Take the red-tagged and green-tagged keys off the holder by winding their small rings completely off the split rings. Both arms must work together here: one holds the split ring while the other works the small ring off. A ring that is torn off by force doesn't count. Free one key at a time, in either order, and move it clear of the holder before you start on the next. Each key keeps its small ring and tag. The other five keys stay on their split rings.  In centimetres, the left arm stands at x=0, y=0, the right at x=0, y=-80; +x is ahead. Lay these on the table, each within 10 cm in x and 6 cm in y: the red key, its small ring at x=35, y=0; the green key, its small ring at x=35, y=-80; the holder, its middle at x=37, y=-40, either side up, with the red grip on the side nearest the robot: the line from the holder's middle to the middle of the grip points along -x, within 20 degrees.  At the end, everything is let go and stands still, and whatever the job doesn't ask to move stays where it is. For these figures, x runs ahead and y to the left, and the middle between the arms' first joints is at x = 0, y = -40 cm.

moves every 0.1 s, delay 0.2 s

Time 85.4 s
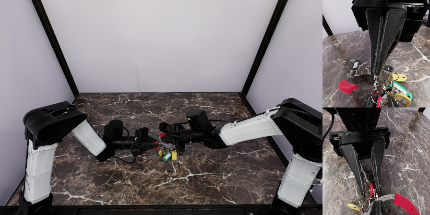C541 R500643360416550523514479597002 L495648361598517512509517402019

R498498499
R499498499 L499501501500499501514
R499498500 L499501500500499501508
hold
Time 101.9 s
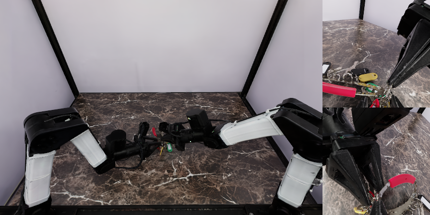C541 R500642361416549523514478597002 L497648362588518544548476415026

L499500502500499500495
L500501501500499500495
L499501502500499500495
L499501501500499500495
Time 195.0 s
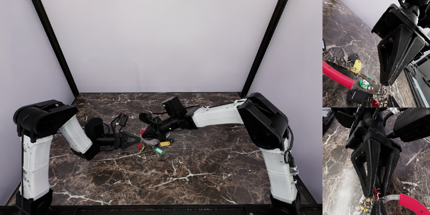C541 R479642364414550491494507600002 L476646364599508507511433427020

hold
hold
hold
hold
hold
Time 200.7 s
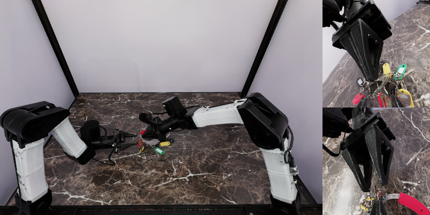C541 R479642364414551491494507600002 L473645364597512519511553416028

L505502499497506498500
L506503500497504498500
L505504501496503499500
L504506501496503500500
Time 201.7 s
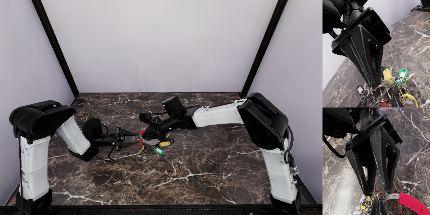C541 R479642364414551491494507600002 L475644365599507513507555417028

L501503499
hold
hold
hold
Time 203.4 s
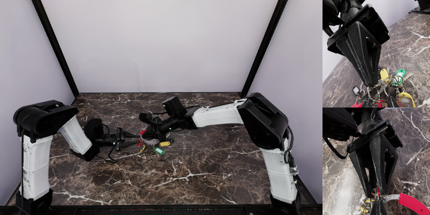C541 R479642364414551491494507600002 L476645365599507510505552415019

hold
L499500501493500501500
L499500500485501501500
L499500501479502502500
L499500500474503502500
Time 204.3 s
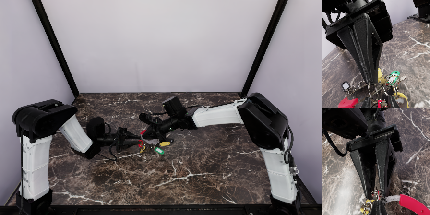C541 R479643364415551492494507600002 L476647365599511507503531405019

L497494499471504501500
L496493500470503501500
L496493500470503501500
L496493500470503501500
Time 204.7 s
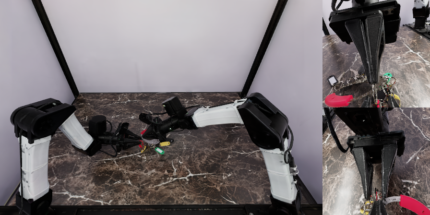C541 R479643364415552492495507600002 L477648364599512501501506400019

L496494501470503501500
L496494501470502501500
L496494501470502501500
L496495501470502500500
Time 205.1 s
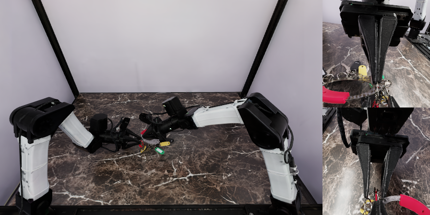C541 R479643364415552492495507600002 L477647364599512496498480402019

L496495502478502500500
L497496502485502500500
L497496502493502500500
L497497502496501500500
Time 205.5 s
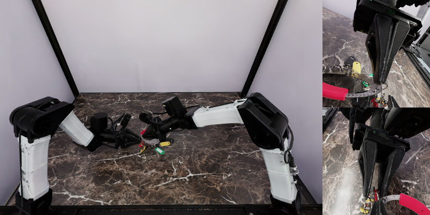C541 R479643364415551492495507600002 L476647363599511492498457410019

L497497502
L497497502
L497497502
L498497502
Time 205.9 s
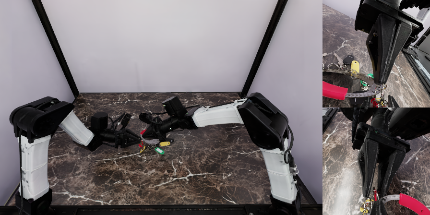C541 R479642364414551492495507600002 L476647363599511491498453412019

L498498501
R501501498 L498499501
R501501499 L499499501
L499499501
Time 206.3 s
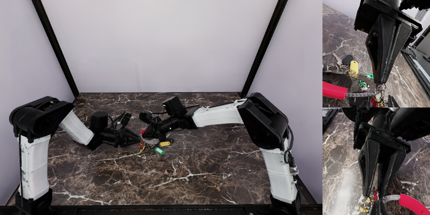C541 R479642364414551492494506600002 L476646363599511490496452413019

L499499502
R501502499 L499499501
hold
R501502500
R501502500
R501502500 L500499501495500500500
R501502500 L500499501488501501500
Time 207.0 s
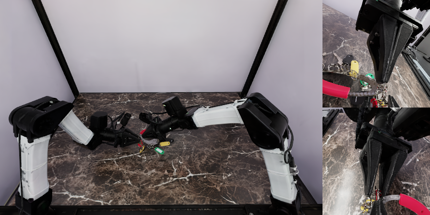C541 R479642364414550491494507600002 L476646364599511490497451413019

L500499501482501501500
R501502500 L500498501478502501500
L500498501476502501500
L500499501475503501500
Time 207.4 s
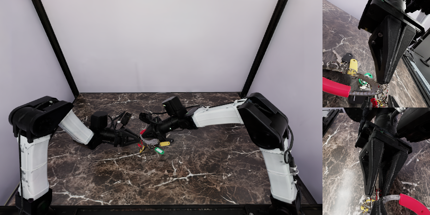C541 R479642364414550491494507600002 L476646364599511489497443418019

R501502500 L500500500475503501500
R502503500 L500500501475504501500
R502503499 L501501501482503500500
R502504499 L501502501489503500500
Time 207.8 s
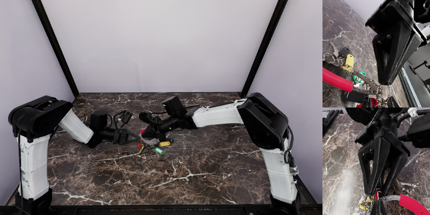C541 R479641364414550492494506600002 L475645364599510487498426433019

R502503499 L501503501495502500500
R502503499 L501504501
R502503499 L501504501
R502503499 L501503501
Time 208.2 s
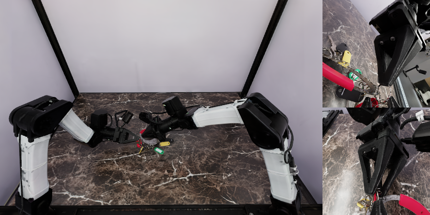C541 R479641364414550492494506600002 L475645364598509485498419442019

R502503499 L501503501
R502503499 L501503501
R501502500 L501503502
R501502499 L501502502
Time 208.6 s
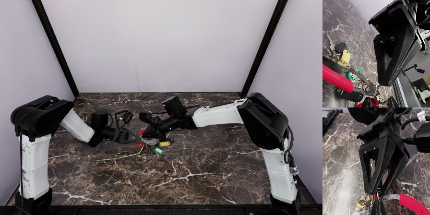C541 R479642364414550492494506600002 L475645363598508483496418443019

L500502501
hold
hold
L500501501500499500514
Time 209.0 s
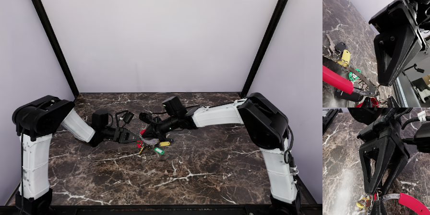C541 R479642364414550492494506600002 L475645364598508482496418443019

L500501501500499500508
L500501500500499500505
R499496503
R498495504 L500500497
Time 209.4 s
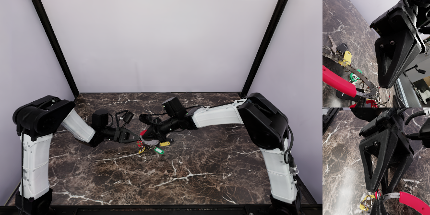C541 R480643363415552491494508599002 L476646364598508484497418442029

R498495504 L499500497
R498495503 L499501497
R498495503 L499501496
R498495503 L499501496
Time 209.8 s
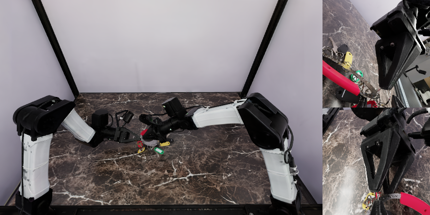C541 R480643363415552490494509599002 L476645365598508485497419442028

R498496503 L499501497
R498496503 L500500497
R498496502
R498497501
R498497501
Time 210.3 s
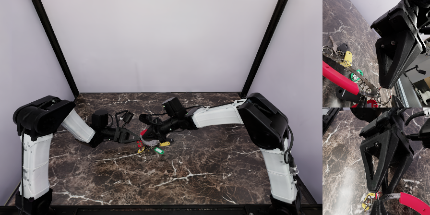C541 R479643363415552491494508599002 L475646364598508484497419442028

R498497501
R499497502
R499498501
R499498501
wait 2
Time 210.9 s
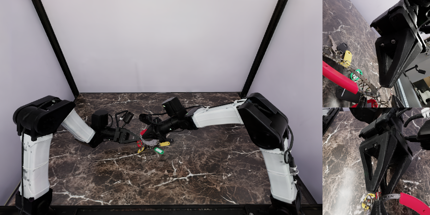C541 R479643364414551491494507600002 L475646364598508484497418442028

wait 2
L496499501
L493499502
L491499502
L489498502
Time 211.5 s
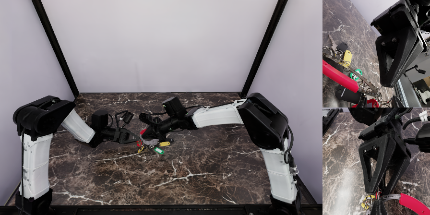C541 R479642364414550491494507600002 L475646364598508484497418443028

L492497501510500500500
L495496500519500500500
L498494499527499500500
L499494500531498501500
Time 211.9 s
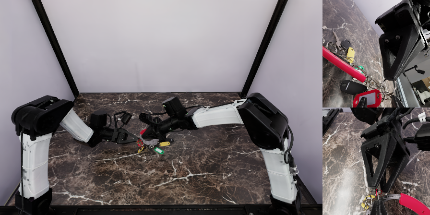C541 R479642364414550491494506600002 L473647364598509484498418443028

L499497502532497501500
L500500503533496502500
L500501504533495502500
L500501504533495503500
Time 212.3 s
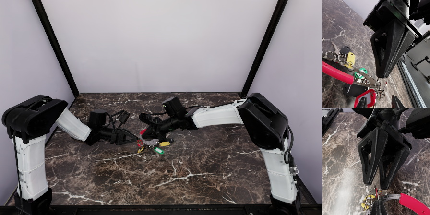C541 R479642364414551491494507600002 L472645364598512487498434425028

L500499504534495502500
L502497505536496502500
L502497504536496502500
L503495505537496502500
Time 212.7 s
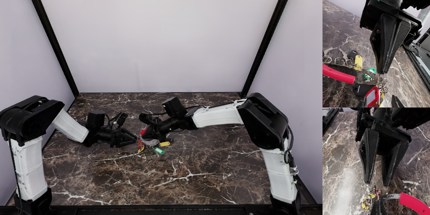C541 R479643364414551491494507600002 L471647364598516494502455410028

L503493505538496501500
L503492506539496501500
L503492507539496501500
L503491508539496501500
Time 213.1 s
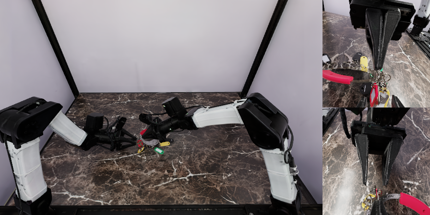C541 R479643364414551491494507600002 L471648363598519500504481402028

L503490508539496501500
L503489508539496501500
L503489508539496501500
L502488508539496500500
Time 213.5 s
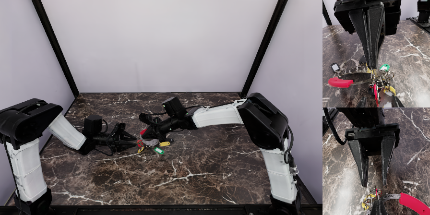C541 R479643364414551491494507600002 L471648363598520507506509401028

L502488508539495500500
L502489508539495500500
L503491507530496500500
L503493508521497500500
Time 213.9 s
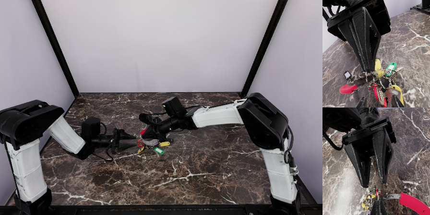C541 R479642364414551491494507600002 L471647363597518515507538408028

L502497507512497501500
L501500506508497501500
L501501505506497501500
L501501505505497501500
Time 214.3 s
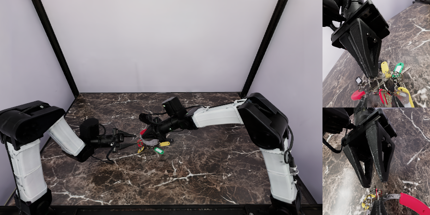C541 R479642364414551491494507600002 L472645364597515518508553416028

L501501504503498501500
L501502502
hold
hold
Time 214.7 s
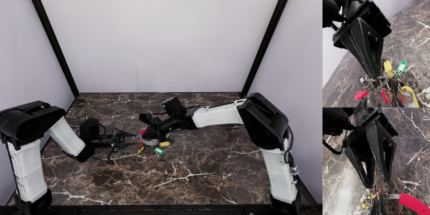C541 R479642364414551491494507600002 L472645365597515521509557419028

hold
hold
hold
L503501499497505496500
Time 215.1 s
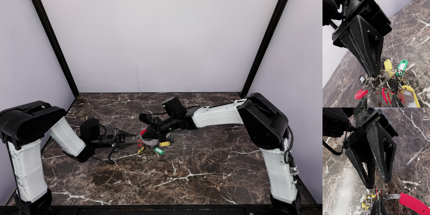C541 R479642364414551491494507600002 L472645365596515522509557419028

L505502498494509492500
L507502498493512490500
L507495500495510491500
L508486500499507493500
L507484500501505495500
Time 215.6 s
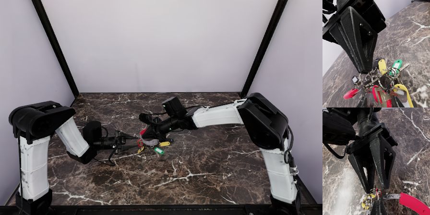C541 R479642364414551491494507600002 L473650364598513516507552415028

L507487501501503496500
L506490501500503497500
L505491500500503498500
L504493501499503498500
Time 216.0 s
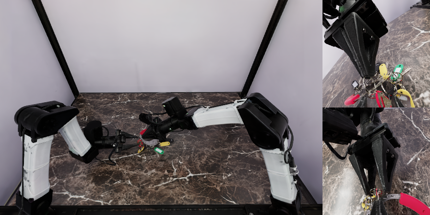C541 R479642364414551491494507600002 L474648364599509514507552415028

L503494501
L503494501
L502494500
L502495500
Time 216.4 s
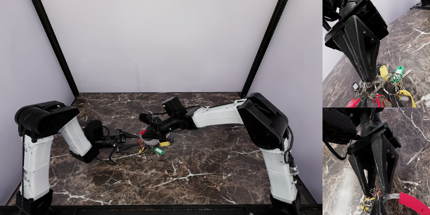C541 R479642364414551491494507600002 L475647365599509513507553415028

L501497499
L500498499
hold
hold
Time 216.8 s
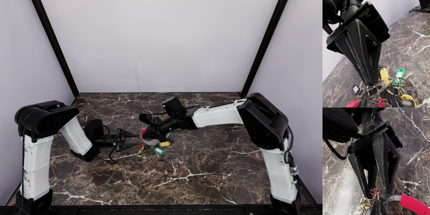C541 R479642364414551491494507600002 L476646365599508511506552415028

hold
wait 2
L500500501501499500495
L500500501501499500495
L500500501501499500495
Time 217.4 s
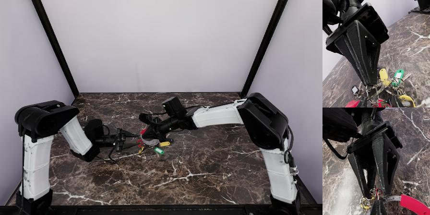C541 R479642364414551491494507600002 L476646364599507510505551414027

L500500501501499500495
L500500501501499500495
L500500501501499500495
L500500501501499500495
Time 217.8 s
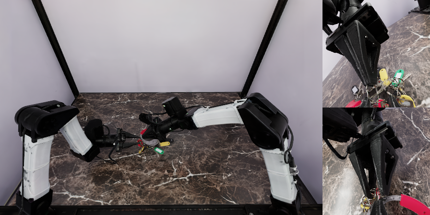C541 R479642364414551491494507600002 L476646364599507510505551414020

L500500501501499500495
L500500501501499500495
L500500501500499500509
hold
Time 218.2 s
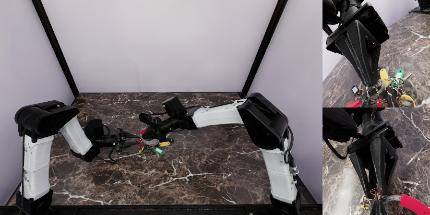C541 R479642364414551491494507600002 L476646364599507511505551414019

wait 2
L500500500493501500500
L500500499485502500500
L500500499477503500500
L500500499471504501500
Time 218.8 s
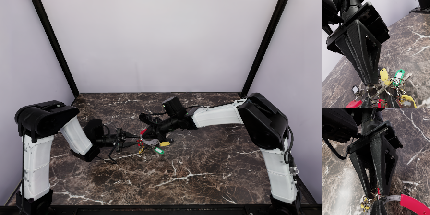C541 R479642364414551491494507600002 L476646365599507511506551414019

L499500499468506501500
L499499498467507501500
L499498498474506500500
L500497497481505500500
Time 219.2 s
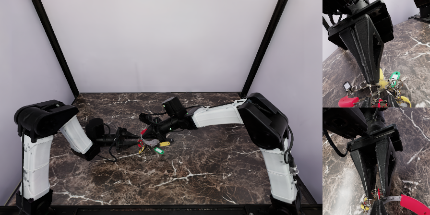C541 R479643364415551491494507600002 L476647365599509508505532405019

L500497497488504500500
L499497498492503500500
L499497498494503501500
L499497498495503501500
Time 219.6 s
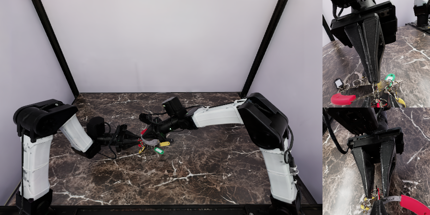C541 R479643364415551491494507600002 L476647364599509505503518402019

L500497498496503500500
L499497498497502500500
L500497499
L500497499
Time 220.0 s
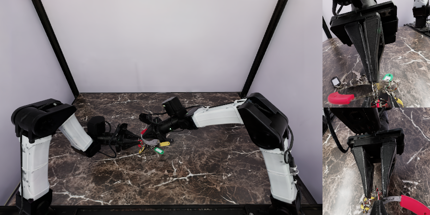C541 R479643364415551491494507600002 L476647364599511503501513401019

L500498499
hold
hold
hold
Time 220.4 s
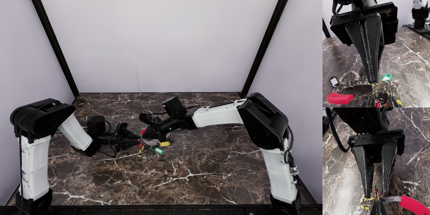C541 R479642364414551491494507600002 L476647364599511502501511401019

hold
L500499500495501500500
L500498500487502500500
L500498500480503500500
L500499500476503501500
L500500500474503501500
L500501500473503502500
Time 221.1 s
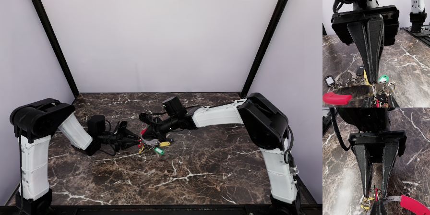C541 R479642364414551491494507600002 L476646364599510498498499400019

L500501500479502501500
L500502501486500501500
L501503501492499501500
L501504502496499501500
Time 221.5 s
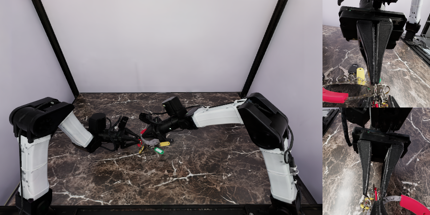C541 R479642364414550491494507600002 L476646363599509493495481402019

L501504502
L500504503
L500504503
L500504503
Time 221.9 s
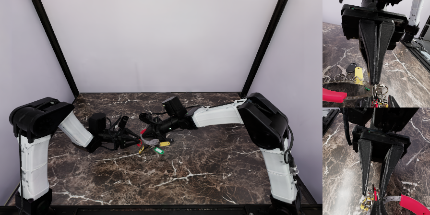C541 R479642364414550491494507600002 L476645363599509492495477403019

L501504502
L501503502
L500503502
L500503502
L500503501
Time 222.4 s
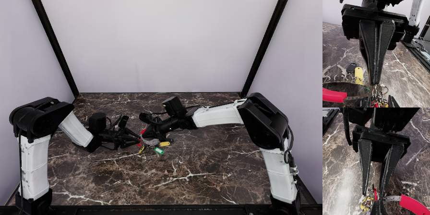C541 R479642364414550492494507600002 L476645363599509492495476403019

L500503501
L500503501
L499502501
hold
hold
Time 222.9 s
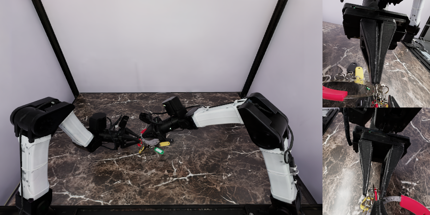C541 R479642364414551492494507600002 L476646363599509492495476403019

hold
L500501499499499500514
L500501499499500500508
hold
hold
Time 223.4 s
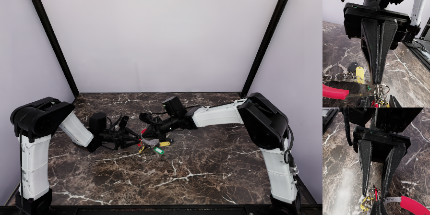C541 R479642364414551492494507600002 L476646364599510493496476403027

L500501498
L500501498
hold
hold
